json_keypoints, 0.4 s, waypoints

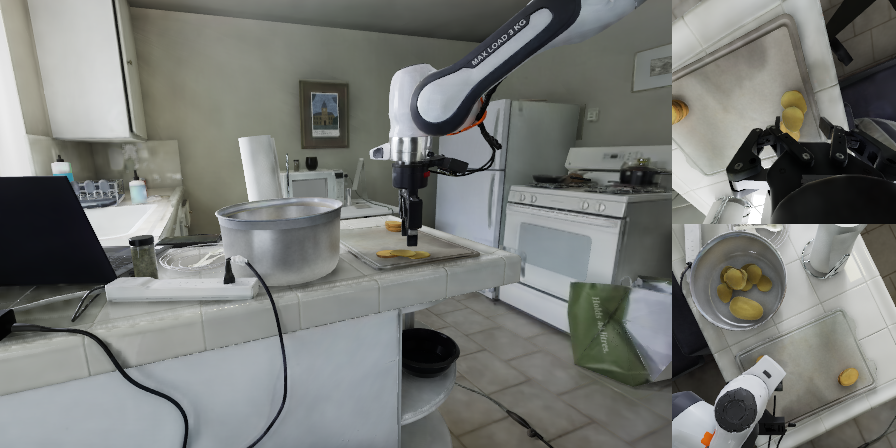R 606 51 50, 2 -4 -100, -65 76 -4, 71. Camera 219 692 243, 67 -71 -21, -73 -68 -3
{"arm": {"points": [603.4, 55.6, 169.9, 635.2, 16.4, 51.9, 576.0, 85.6, 48.2]}}

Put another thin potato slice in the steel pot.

{"arm": {"points": [609.2, 45.6, 131.3, 645.6, 12.7, 12.6, 585.7, 81.8, 10.4]}}
